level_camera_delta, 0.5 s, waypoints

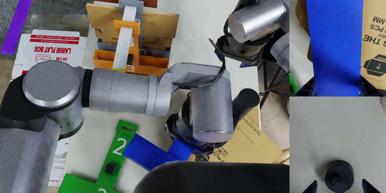R 266 784 413, 8 97 21, 93 0 -36, 59. L 102 742 149, -2 100 -2, 84 0 -54, 54. Camera 891, 0 93 36, 100 0 0

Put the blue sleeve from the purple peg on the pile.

R500500500500500500526 L500500500500500500527
